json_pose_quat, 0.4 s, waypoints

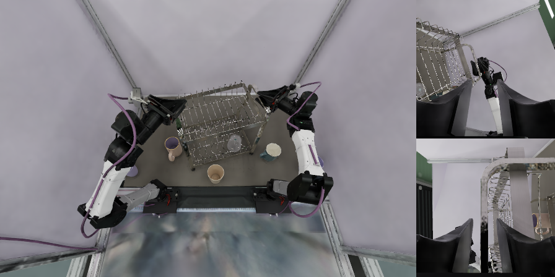R 355 -204 412, 72 69 0, -1 0 -100, 37. L 223 121 521, 83 -55 6, -24 -26 94, 40. Camera -167 12 965, 49 3 -87, 0 -100 -3
{"right": {"position": [0.355, -0.204, 0.412], "rotation": [0.650, -0.652, 0.279, -0.275], "gripper": 0.037}, "left": {"position": [0.223, 0.121, 0.521], "rotation": [0.571, 0.651, 0.215, 0.452], "gripper": 0.040}}

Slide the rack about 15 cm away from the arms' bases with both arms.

{"right": {"gripper": 0.036}, "left": {"position": [0.243, 0.214, 0.476], "rotation": [0.583, 0.571, 0.368, 0.446], "gripper": 0.038}}
